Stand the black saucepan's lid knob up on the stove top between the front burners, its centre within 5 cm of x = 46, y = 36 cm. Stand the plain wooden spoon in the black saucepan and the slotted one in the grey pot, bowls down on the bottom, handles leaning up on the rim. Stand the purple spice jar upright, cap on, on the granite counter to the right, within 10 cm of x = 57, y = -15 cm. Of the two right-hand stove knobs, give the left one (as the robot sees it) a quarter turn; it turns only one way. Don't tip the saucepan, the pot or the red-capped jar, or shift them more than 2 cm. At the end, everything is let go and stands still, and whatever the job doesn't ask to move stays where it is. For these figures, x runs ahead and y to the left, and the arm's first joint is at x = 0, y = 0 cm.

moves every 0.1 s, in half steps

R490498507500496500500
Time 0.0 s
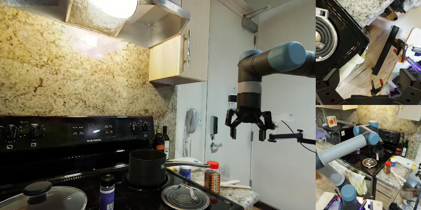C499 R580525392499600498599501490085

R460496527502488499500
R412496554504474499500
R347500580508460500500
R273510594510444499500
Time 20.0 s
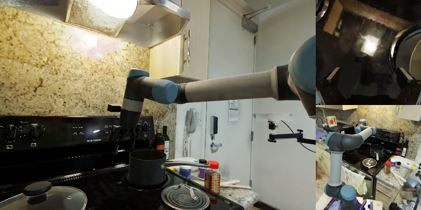C499 R466542403482598512552499586078

R356480266501478504500
R393486319501484504500
R384484274501480504500
R387484250501480504500
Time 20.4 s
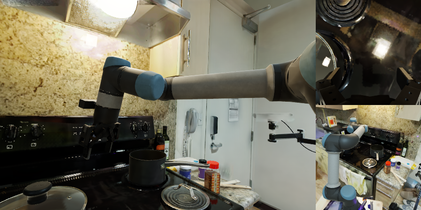C499 R452539378479597511545499590078

R411488295501484504500
R419488288499484504500
R436490310499486504500
R451494344499488502500
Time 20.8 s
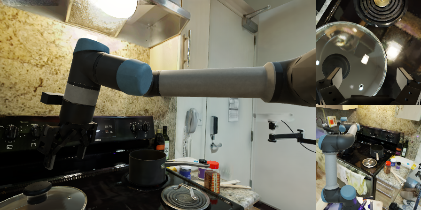C499 R442537353477597510538500592078

R466496389501490502500
R479500431
R489502464
R492504481
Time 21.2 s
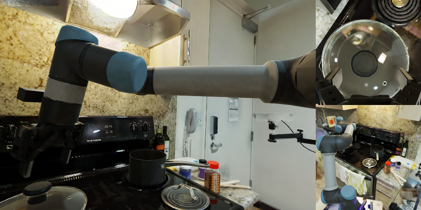C499 R439536342476597509535500594078

R495504491
R496504495
R498504499
hold
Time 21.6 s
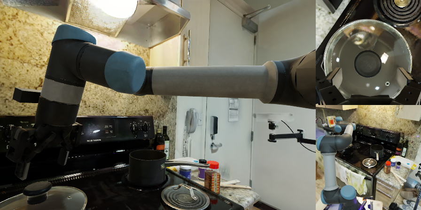C499 R438537341476597509535500594078

hold
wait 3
R492522502
R480568504
R476590505
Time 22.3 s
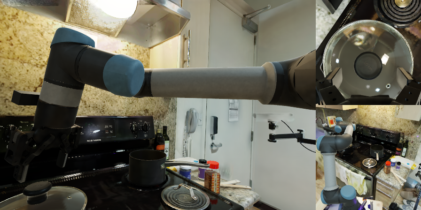C499 R437540342475596509535500594078

R480582504
R486560502
R494536500
R498520501
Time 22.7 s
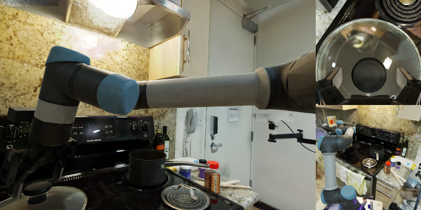C499 R435547342475596509535500594078

R500512500
R500508500
R502506499
hold
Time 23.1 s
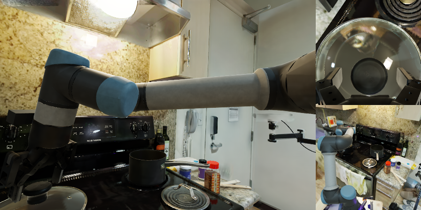C499 R435548342476597509535500594078

hold
hold
hold
hold
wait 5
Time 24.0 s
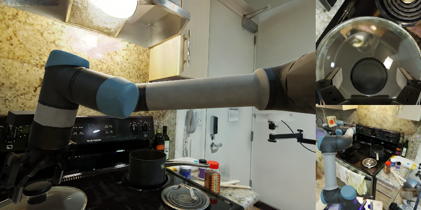C499 R435549342476597509535500594078

R500498500500500500460
R500498500500500500460
R500498500500500500460
hold
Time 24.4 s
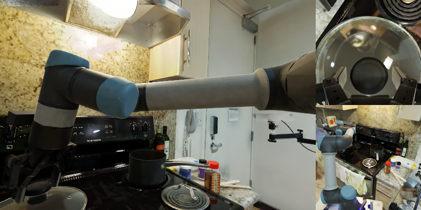C499 R435549342476597509535500594058

R498498501500500500460
R498498501500500500460
R498498501500500500460
R498498501500500500460
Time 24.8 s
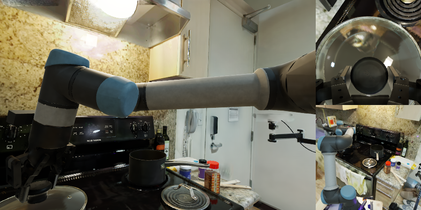C499 R435548342476597509535500594051

hold
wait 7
R498470501
R498414501
R500386500
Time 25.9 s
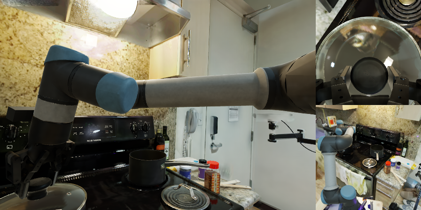C499 R435545342476597509535500594051

R500398500
R502426499
R502456499
R502478499
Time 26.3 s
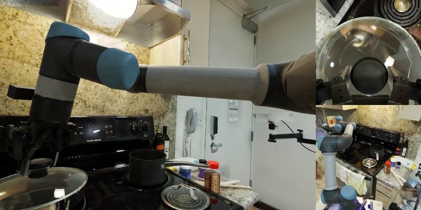C499 R435535342476597509535500594051

R502490499
R500494500
hold
hold
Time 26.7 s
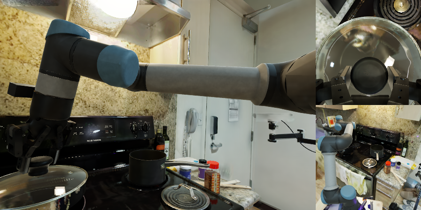C499 R435534342476597509535500594051

hold
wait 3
R512500511
R540498542500504500490
R584496583500508500490
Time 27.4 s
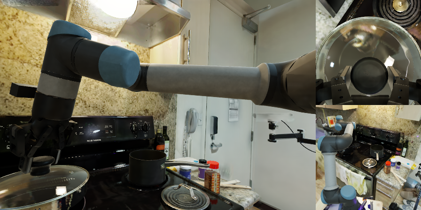C499 R436534344476597509535500594051

R636496624500512500490
R683500649500514500490
R716508656500516500490
R678508618501512502490
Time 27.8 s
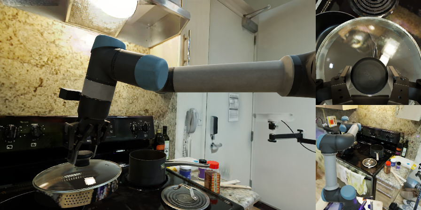C499 R455534360477597510540500592051

R679516603501512502490
R664522580501512502490
R638520563501510502490
R600516541500508500490
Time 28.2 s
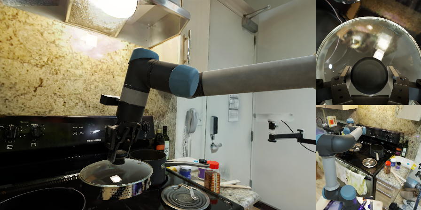C499 R474537371477597511545500589051

R562510525
R535504512
R516500506
R509500502
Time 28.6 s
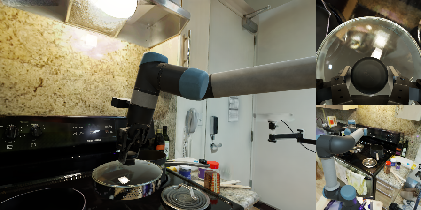C499 R480538373478597512546500589051

R504498501
hold
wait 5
R501518498
R508564493
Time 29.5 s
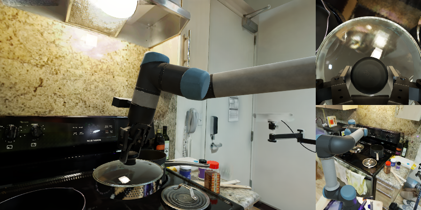C499 R481538373477597512546500589051

R519620486500502500490
R532666476
R545686468500504500490
R545664468
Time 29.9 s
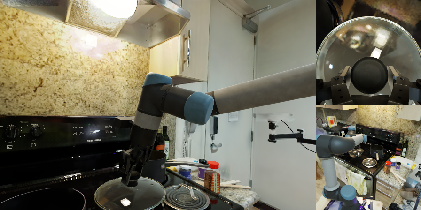C499 R484555371477597512547500588051

R536618474
R524572482
R513538488
R506518492
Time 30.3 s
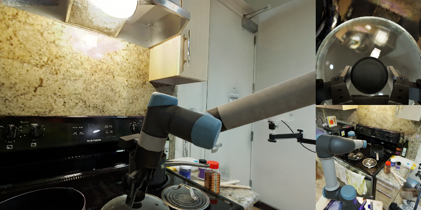C499 R487566369478597512548500588051

R503510495
R501504498
hold
hold
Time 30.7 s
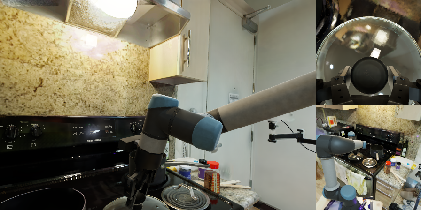C499 R487567368478597512548500588051

hold
hold
R500498500500500500517
R500498500500500500517
R500486500500500500517
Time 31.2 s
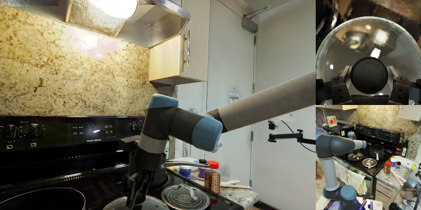C499 R487567368478597512548500588051

R498474501500500500517
R498462501500500500517
R498454501
R500462500
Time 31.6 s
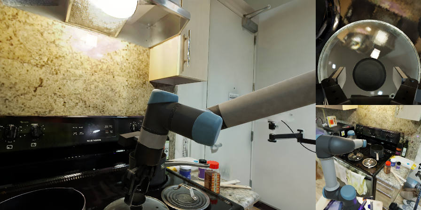C499 R487563368478597512548500588068

R500472500
R500484500
R500492500
R500496500
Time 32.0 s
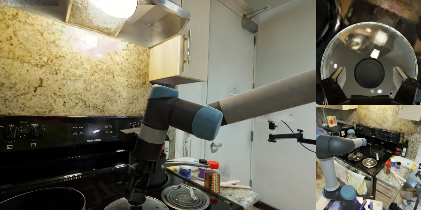C499 R487561368478597512548500588068

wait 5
R512494511
R543482539
R593462574499498498500
R653446611
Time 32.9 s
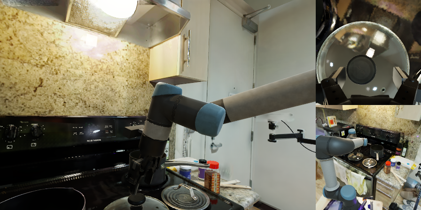C499 R492558372478597512548500588068

R709432631499496496500
R678446605
R710446600497496497500
R730450585498496499500
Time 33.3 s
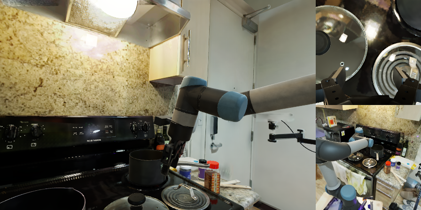C499 R515550387479597512546499589068

R753452570498494499500
R702466548
R697474528
R677484511501496502500
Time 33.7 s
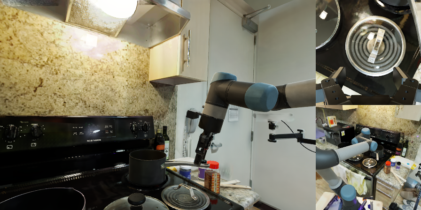C499 R541544394479597511544500590068

R657490503
R624496496
R584500494
R549502496
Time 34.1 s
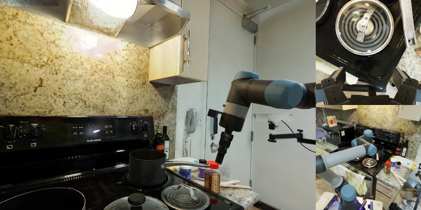C499 R557543394478597511543499590068

R526504496
R512504498
R506506498
R502506499
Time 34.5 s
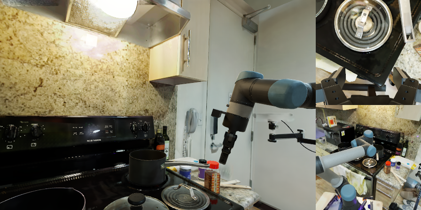C499 R559543394478597511543499590068

R502506499
R500504500
hold
hold
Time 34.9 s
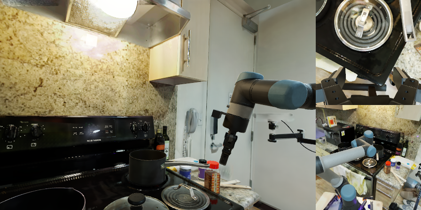C499 R560543394478597511543500590068

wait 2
R500502508
R507508529501496498500
R517520564501490496500
R531534603500484494500
R550550644500478492500
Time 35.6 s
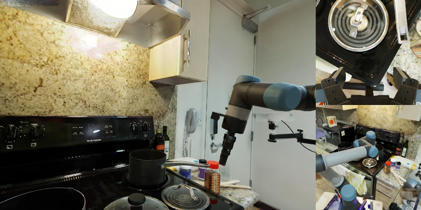C499 R561546400479597510540499592068

R572566677500472492500
R597584703500468492500
R622602718500464492500
R603582669500472494500
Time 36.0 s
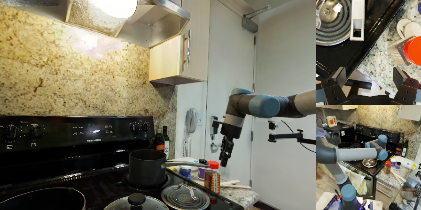C499 R571555422481598507528499596068

R620594670498472494500
R638606665498470494500
R660622669497468497500
R632600632499474496500
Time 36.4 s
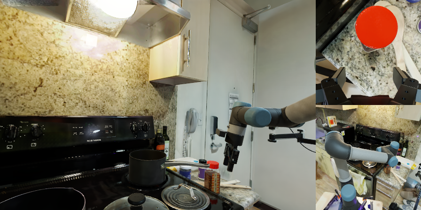C499 R587568442483598504516499599068

R641606622498474499500
R641606608498474499500
R642606597498476501500
R631598582498478501500
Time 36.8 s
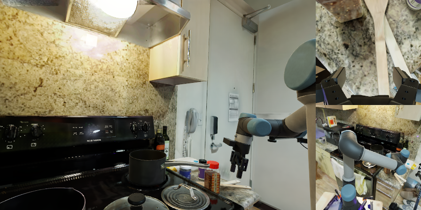C499 R603581456483599501506500600068

R604578561500484500500
R570552539500488500500
R543530525500494500500
R523514514
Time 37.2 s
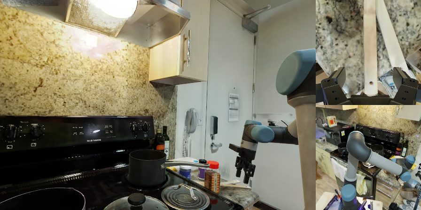C499 R613588461482598499500501600068

R511506509
R506502507
R504500505
R503500503
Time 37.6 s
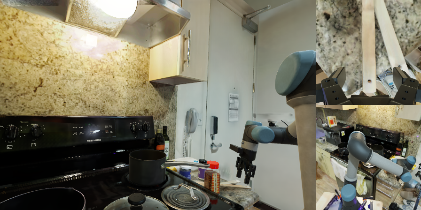C499 R614589462482598499500501600068

hold
hold
hold
hold
hold
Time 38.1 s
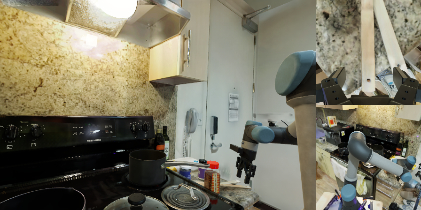C499 R614589462483598499500501600068

R498506499500498500470
R496510499500498500470
R493516498500498500470
R493520498
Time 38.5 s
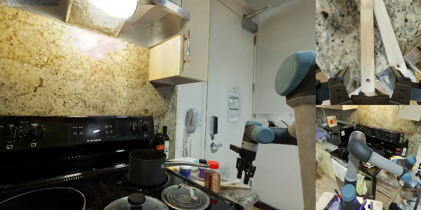C499 R614589462483598500499500600048

R491520497500498500482
R491520497
R493518496
R492518494
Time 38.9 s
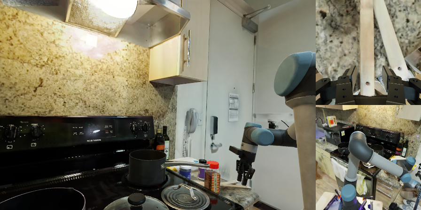C499 R613591462483599500499500600038

R492516494
R492516494
R493514496
R493514496
